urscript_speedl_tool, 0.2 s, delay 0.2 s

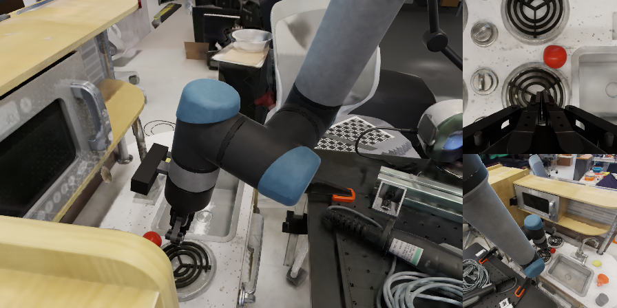R -96 472 385, -24 97 4, 17 0 99, 2. Camera 558, 0 60 80, 100 0 0

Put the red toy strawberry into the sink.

speedl(in_tool([0.027, 0.019, 0.029, 0.00, 0.04, -0.03]), a=5)
rq_move(48)
